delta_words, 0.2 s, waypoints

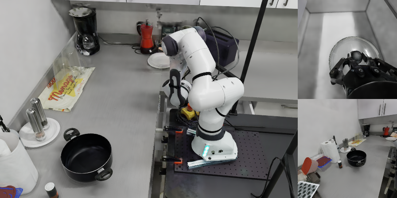R 309 1230 1252, 60 78 -17, -22 -4 -98, 47. Camera 1108, 0 64 77, 100 0 0

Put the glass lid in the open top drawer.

R right 3 down 11 away 19 tipaway 2 ccw 1 tipright 2 close 40
